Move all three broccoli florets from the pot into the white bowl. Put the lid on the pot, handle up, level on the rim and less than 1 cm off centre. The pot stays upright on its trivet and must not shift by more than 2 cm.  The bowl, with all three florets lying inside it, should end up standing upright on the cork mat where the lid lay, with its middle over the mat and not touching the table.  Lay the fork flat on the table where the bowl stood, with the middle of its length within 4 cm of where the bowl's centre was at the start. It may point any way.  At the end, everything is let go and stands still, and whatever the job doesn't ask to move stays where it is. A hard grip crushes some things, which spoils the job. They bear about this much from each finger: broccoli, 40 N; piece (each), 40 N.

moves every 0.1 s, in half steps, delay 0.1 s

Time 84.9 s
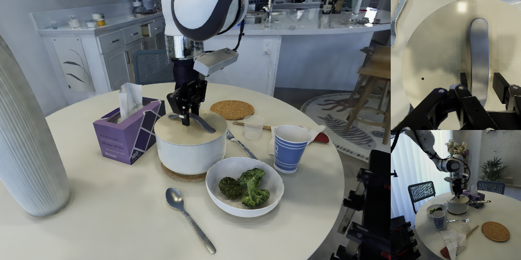C531 R493579385502600499441501419047e585458335

R504504501
R502504501
hold
hold
hold
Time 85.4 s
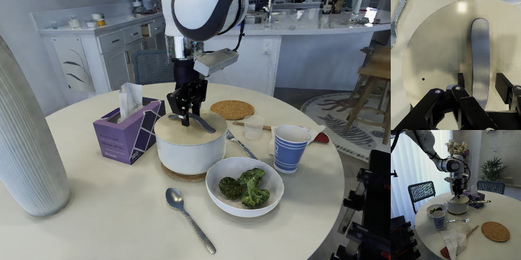C531 R494579385502600499441501419046e586458335

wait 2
R501476498
R503452497
R507432481
R513416464503500499500
R526434435505500493500
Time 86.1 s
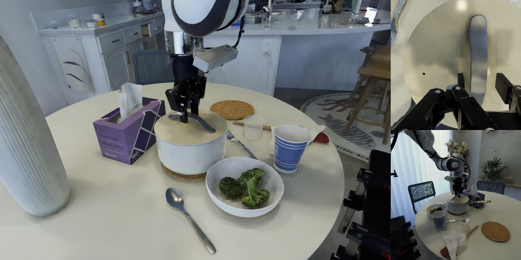C531 R492574385501600500442500419046e587456333

R539460412508500490500
R548486399513502488500
R548498417514502486500
R548508424517504489488
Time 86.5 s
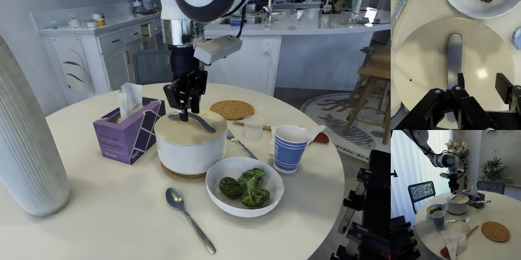C531 R495571372504600502444504418046e590452328

R544514429519504490488
R545520425521504491491
R538514437518504492500
R536516437517502494500
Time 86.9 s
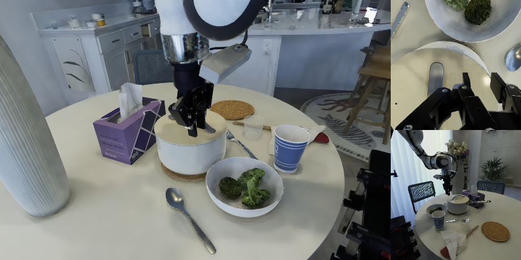C531 R499575361509599508444511418034e592450324

R536518437519502494500
R538524431520502492500
R534518442517504494500
R531522439519504494500
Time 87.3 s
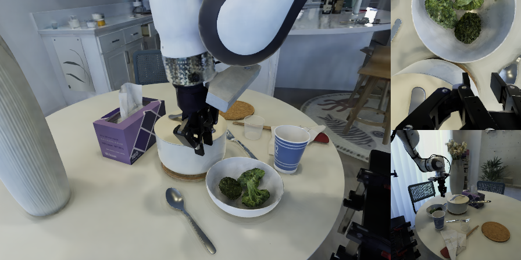C531 R503580350513598513445518418034e591449320

R531524441519504494500
R533530435521502495500
R527524446518502496500
R523524449518502496500
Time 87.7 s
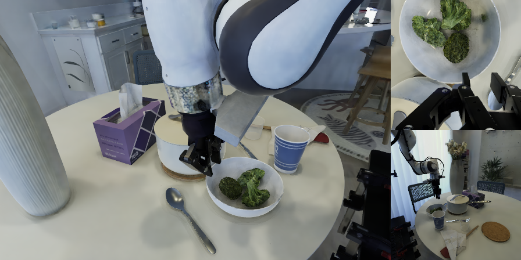C531 R507585340516597519446525420034e590450317

R522526453518502496500
R522538457518502496500
R522548459517502496500
R520556475514502497500
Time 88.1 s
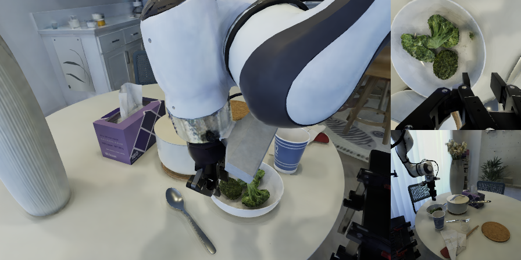C531 R510590331519595524447530421034e588451314

R515556493513502500500
R511550504510502502500
R507532511510502502500
R504524517508502501500
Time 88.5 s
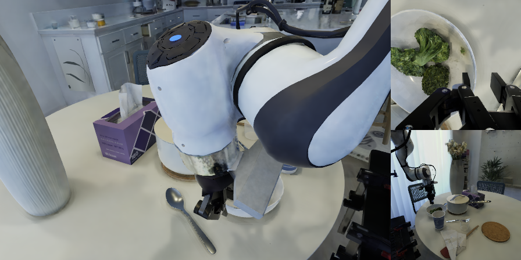C531 R512598328520595525448532421034e585453313

R503518520509502503500
R502516522509502503500
R503518520509502503500
R504518518507502503500
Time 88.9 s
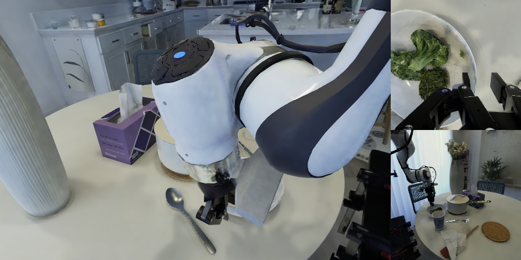C531 R513601329520595526448532421034e583455313

R504518518507502503500
R503516520507502503500
R502512518507502503500
R500506517507502503500
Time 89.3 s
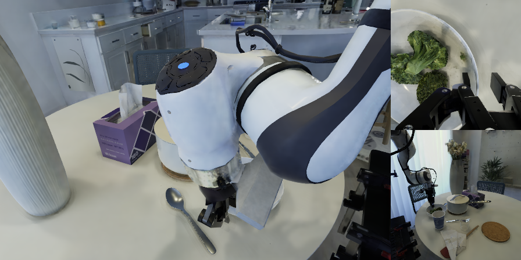C531 R514604330520595525448532421034e582456314

R501500515507502503500
R499498515509502503500
R499496515509502503500
R499496515510502502500
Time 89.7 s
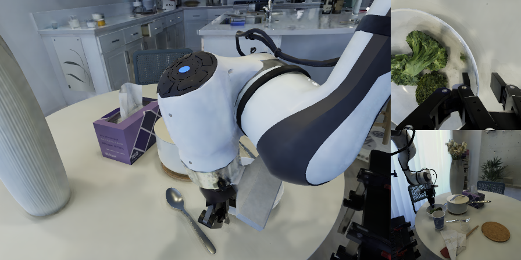C531 R513605330520595526447533422034e581456314

R500498511506502500500
R502498505
hold
hold
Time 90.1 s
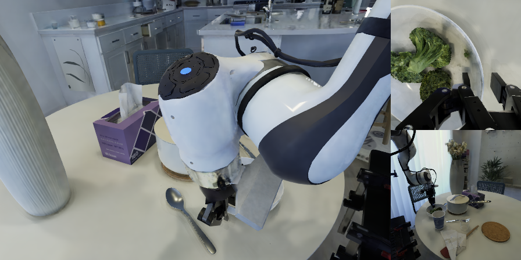C531 R513605332519594528446534423034e581456314

hold
hold
hold
hold
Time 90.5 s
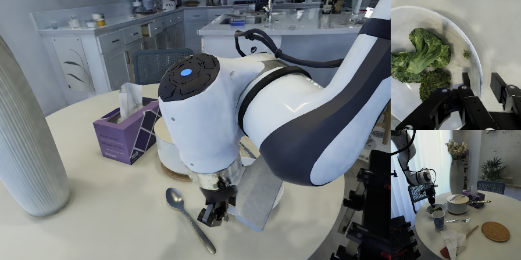C531 R513605332519594528446534423034e581456313

R501498503500500500466
R502498501500500500466
R502498501500500500469
R502498501500500500479
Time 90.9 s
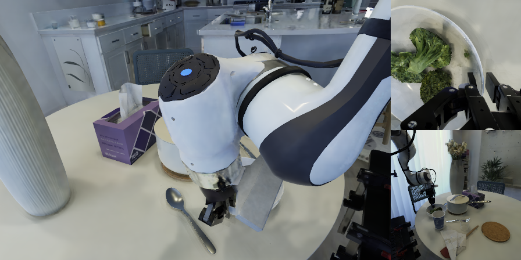C531 R514605332519594528446534423011e581456313

R500498500500500500490
R500498500500500500491
R500498500500500500491
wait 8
R504474495
R507452492
R512408485
R517370478
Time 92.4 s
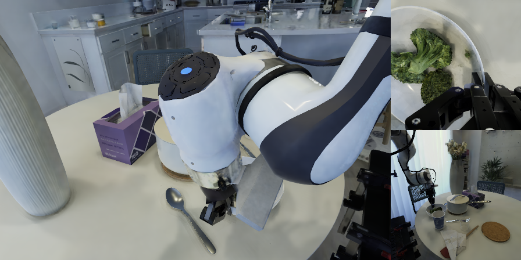C531 R514602332520594529446535423010e584454313

R518340479
R520326480
R522338504496496500491
R523356525494494500491
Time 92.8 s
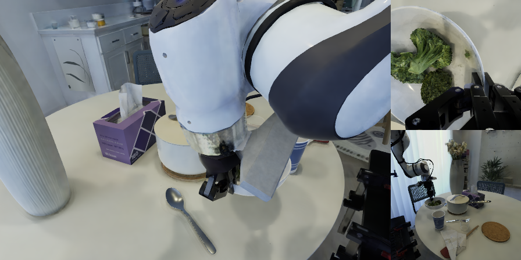C531 R514581331519593531445536425010e595447311

R521396546494494498491
R520430561493494497491
R516460577493494497491
R515478587492494499491
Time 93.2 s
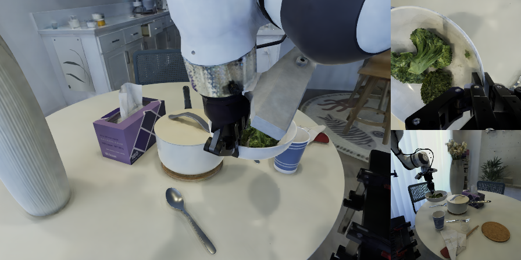C531 R517568339519593532447537424010e605442312

R513484592494494500491
R505486572493494502491
R500488575495492502491
R497488578496490505491
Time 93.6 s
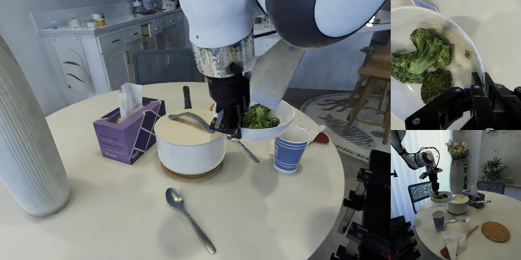C531 R520567352521593530448537423010e606442314

R494488590496490505491
R492488580499490504491
R491488586499490504491
R489490592500490504491
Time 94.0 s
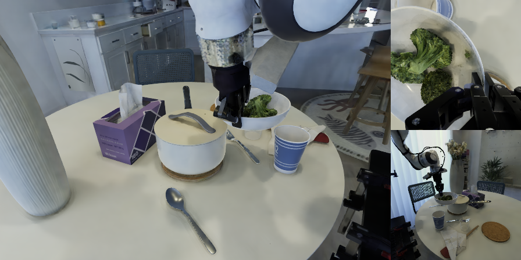C531 R522567363521594529448535422010e606442317

R486490601500488504491
R484492590500490504491
R482496594501490503491
R481498597501490503491
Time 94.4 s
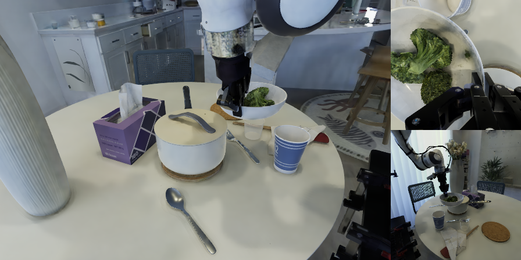C531 R524566375520594529449535421010e606442319

R480500606501488503491
R478500592501488503491
R481504597501490503491
R480508599501490503491
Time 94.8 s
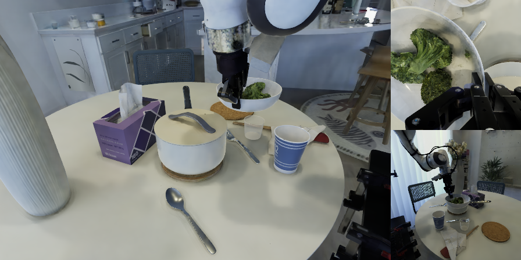C531 R525567387519594529451535420010e604444322

R481510608501488503491
R479510597501490503491
R480516599501490503491
R480520599501490503491
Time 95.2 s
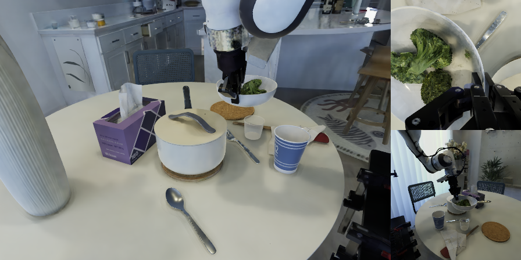C531 R526569399519594529452535419010e601446326

R480524606500488504491
R478522592500490504491
R480528595500490504491
R480532595500490504491
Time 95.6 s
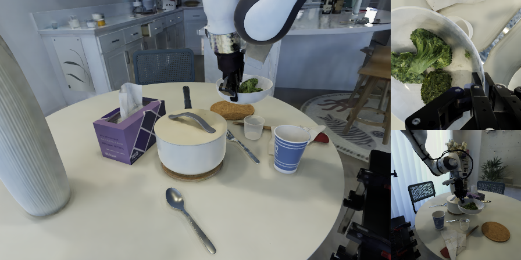C531 R527573410519594530454535418010e597449331

R478538600500490504491
R478532588500492504491
R478536592500492504491
R478538594498492506491
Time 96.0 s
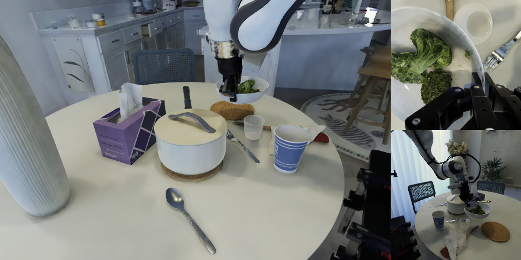C531 R528579421519593531456536418010e592454337

R478542600498492506491
R477536590500492506491
R478538592500492506491
R478542594500492506491
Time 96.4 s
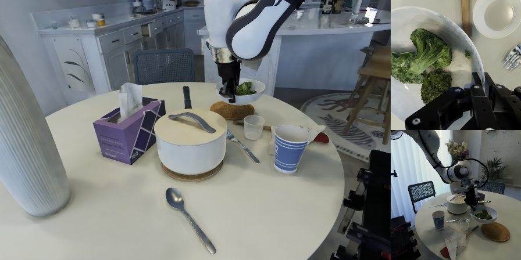C531 R529585432518593531457536417010e589460343

R479544601500492506491
R479538590500492506491
R479538586500492506491
R477536579500492506491
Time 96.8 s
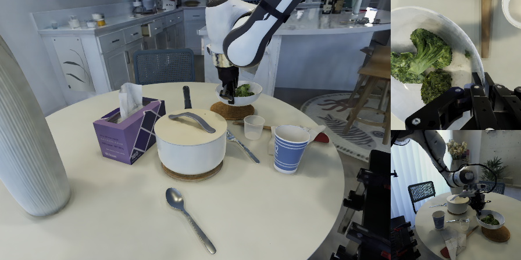C531 R530591443518593531459536416010e586466349

R474530565499492508491
R473532550499494508491
R473534537499494508491
R472534528499494508491
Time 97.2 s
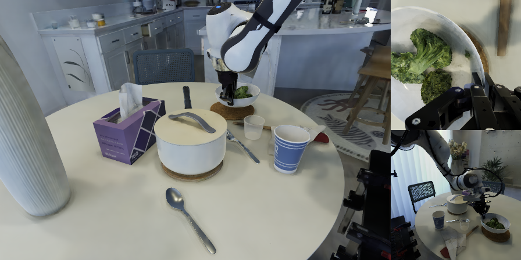C531 R530595449518593531459536416010e584471353

R474530524499494508491
R475526523499494508491
R476518523499496508491
R477510521499496508491
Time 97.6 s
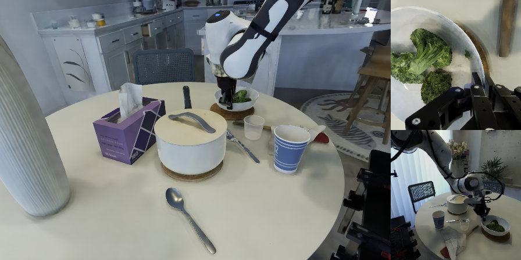C531 R530600449518593531460536416010e583474354

R478504519499496508491
R479500518499496508491
R479500518499496508491
R484506515500496506491
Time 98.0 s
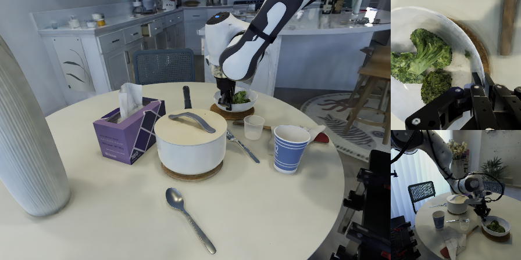C531 R528600450516594531460535415010e582475355

R489514511
R493520506
R496520500
R496514500
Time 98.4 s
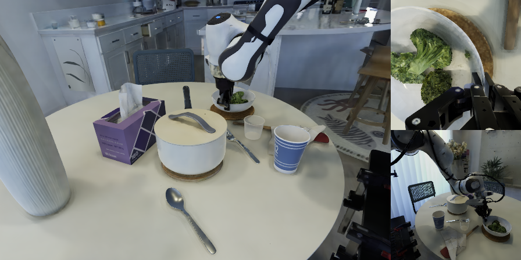C531 R528602452515594531460535415010e582476356

R496506500
R496506500
R496506499
R498506499
R498506499
R498506499
R498506499
R498506499
R498506499
R498506499
R498506499
R498506499500500500525
R498506499500500500525
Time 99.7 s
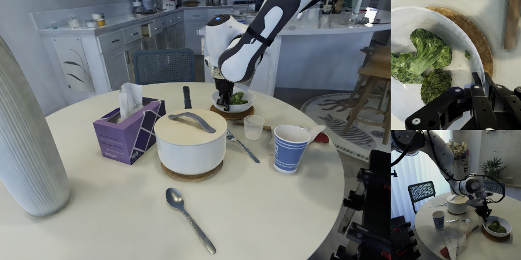C531 R527602452514594531460535415010e582477356

R498506499500500500524
R504504495498500499514
R506498496499502497505
R506494496
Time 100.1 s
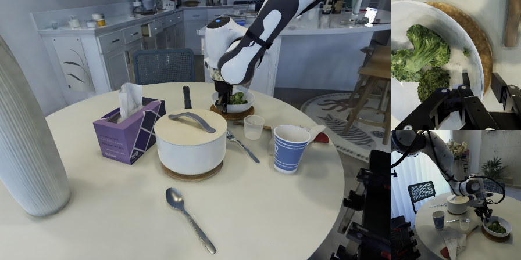C531 R526604452513594532461535415034e581478357

R506494496
R506494496
R508494495
R508494495
R506494496
R504494495
R500472489
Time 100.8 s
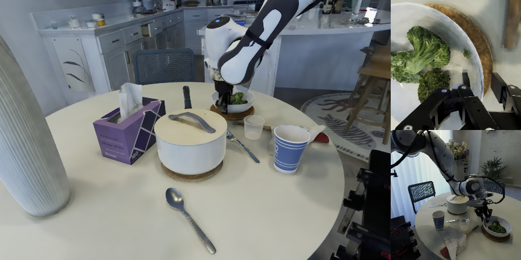C531 R527603452514594531461535415035e581477356

R496452482
R494428466
R495412449499502502500
R508428422495510507500
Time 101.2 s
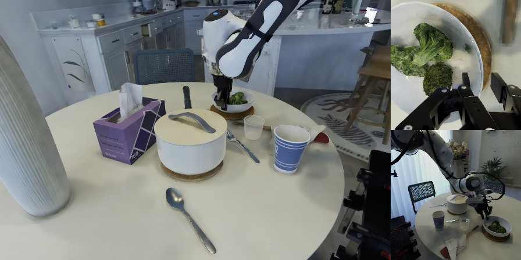C531 R525595451514594532461535415035e583473354

R521450403493520512500
R532472390491528514500
R532488407491524512500
R530494407493526514509
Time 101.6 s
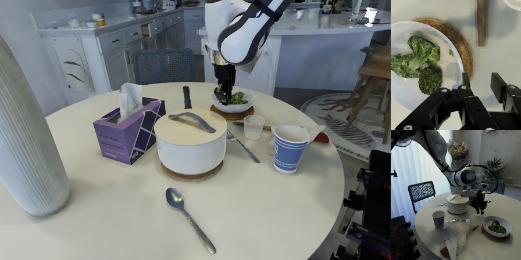C531 R527589439513595527451530418035e587464348

R529496406494526517509
R527496399495530519508
R521496416498524516500
R518496417498524516500
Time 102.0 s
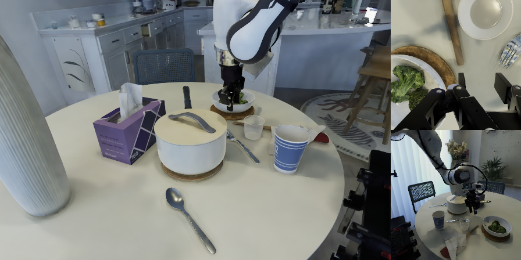C531 R530589426511597521439524424044e591458343

R517496419499524519500
R520498411499528521500
R524500402500530523500
R526500396500530523500
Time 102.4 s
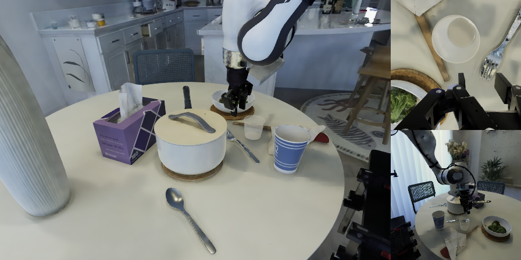C531 R533589415507598519429518432044e595453338

R521498416501524520500
R520502422502524518500
R518506428502524518500
R519520430501526520500
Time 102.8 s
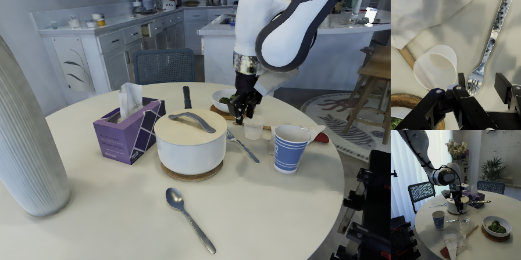C531 R535590403502598517420512441044e598450334

R519530432501526520500
R516546446503528520500
R511558459503528520500
R504562478504522517500
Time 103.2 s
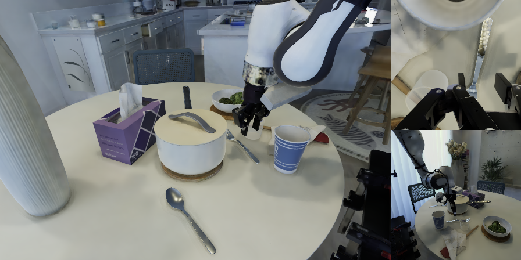C531 R538596394496598517413505451044e598449333

R498564495504516512500
R493560506504510508500
R489554511504506506500
R488544515504506506500
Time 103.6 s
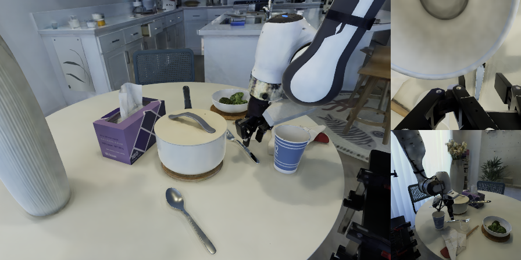C531 R539604392494598518410502456044e594452334

R486536516504504506500
R486532516504504506500
R486528516504504506500
R486528514502504505500
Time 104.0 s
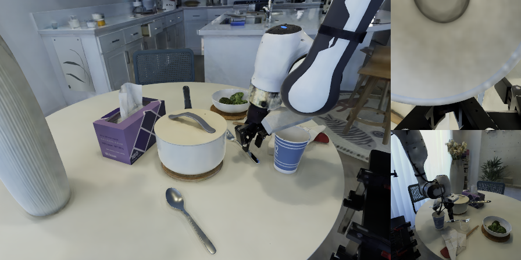C531 R539608392494598518410502457044e591454336

R486528514502504505500
R486524514502504505500
R487518512502502505500
R488514510502502505500
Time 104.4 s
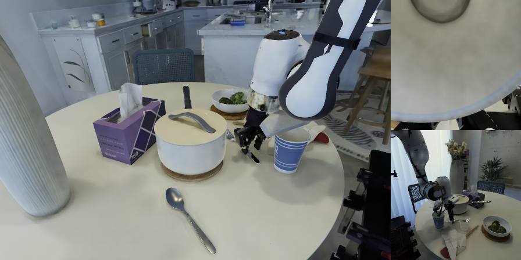C531 R539610393494598518409502458044e589456337

R488510508502502505500
R488508508502502505500
R488508508502502505500
R491508507
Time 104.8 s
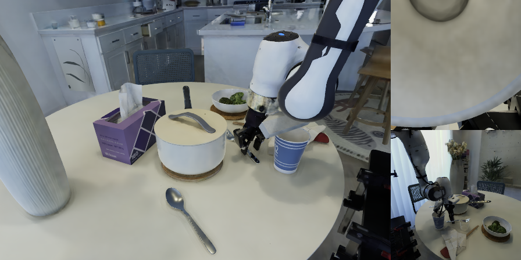C531 R538611394493598519409501458044e588457337

R494508504
R495504502
hold
hold
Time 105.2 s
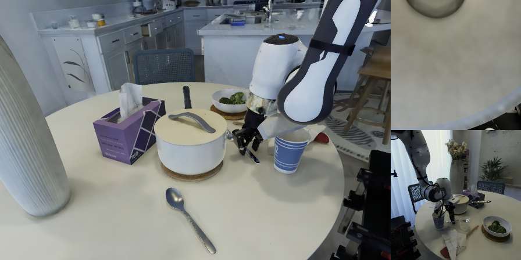C531 R537612395492598519409501459044e587458338

hold
hold
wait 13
R503498499500500500460
R503498499500500500460
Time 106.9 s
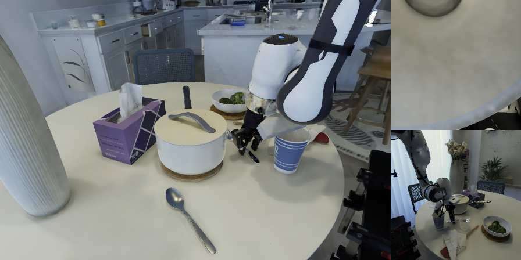C531 R537612395492598519409500459042e587458338

R503498499500500500460
R503500497500500500469
R505502498500500500479
R505502498500500500488
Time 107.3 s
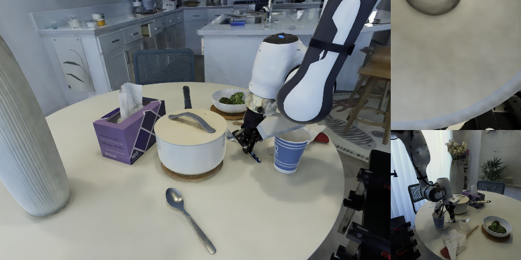C531 R537611395491598519409500459012e588458338

R503502497500500500489
R503502497500500500489
hold
hold
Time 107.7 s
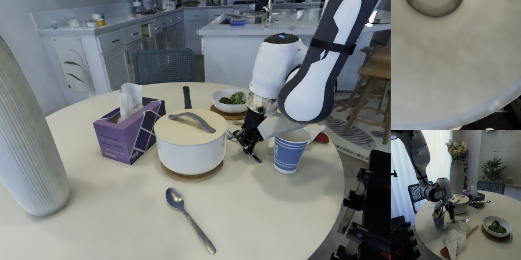C531 R537611394492598519409500459012e588457338

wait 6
R499476502
R499452502
R499408502500506500490
R499368502500510500490
R500338496500514500490
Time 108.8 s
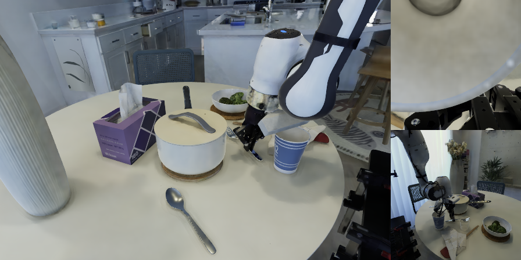C531 R537605395492598520408500461012e593453335

R500324487500516500490
R498348465498516499490
R497378450498516499490
R494434431498516499490
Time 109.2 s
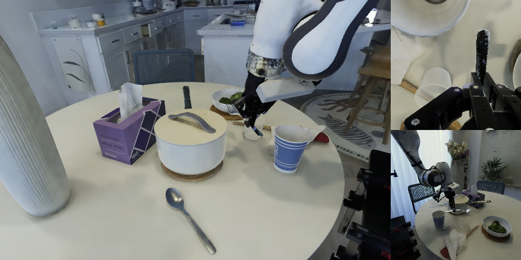C531 R536583393493598521405500468012e605444327

R490478424498516499490
R489510421498516499490
R486524424499516497490
R480528427499518497490
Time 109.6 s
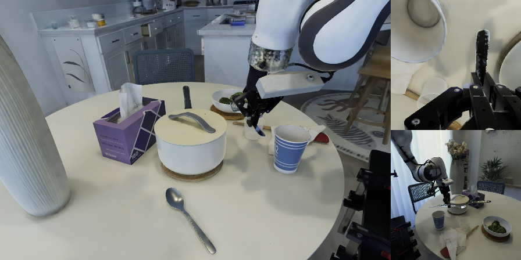C531 R535583381495598521403500476012e610442323

R475530431500518500490
R472532432500516500490
R471536434502516501490
R469538433502516501490
